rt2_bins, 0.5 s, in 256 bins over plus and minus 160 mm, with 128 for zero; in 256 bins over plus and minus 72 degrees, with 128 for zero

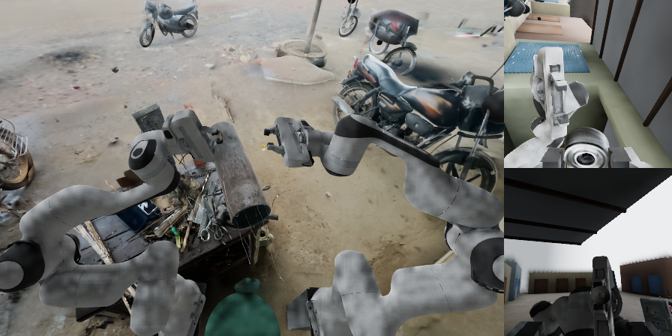R 368 -18 617, -15 96 22, 99 16 -3, 52. L 364 144 623, -6 -97 25, -1 25 97, 28. Camera -109 10 1072, 62 3 -78, 5 -100 0

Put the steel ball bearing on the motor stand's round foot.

0 126 139 131 129 126 129 85 125 90 133 125 122 126 180
